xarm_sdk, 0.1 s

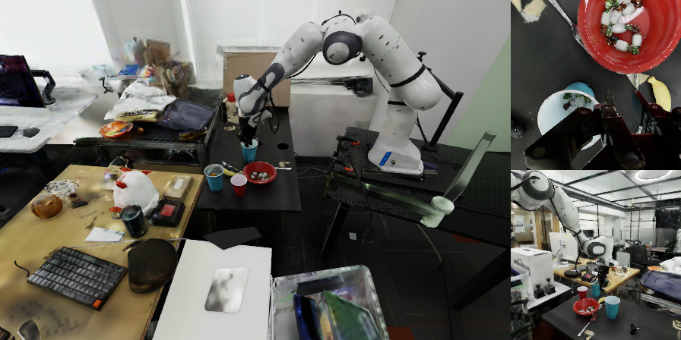R 640 42 166, -10 3 -99, 29 96 0, 23. Camera 201 1063 926, 28 -71 -64, -93 -37 0
arm.set_servo_cartesian([640.4, 42.1, 166.4, 179.8, -5.8, 163.2])
arm.set_gripper_position(228)

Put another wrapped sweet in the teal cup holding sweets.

arm.set_servo_cartesian([613.2, 79.3, 159.8, 179.6, -3.9, 159.1])
arm.set_gripper_position(235)
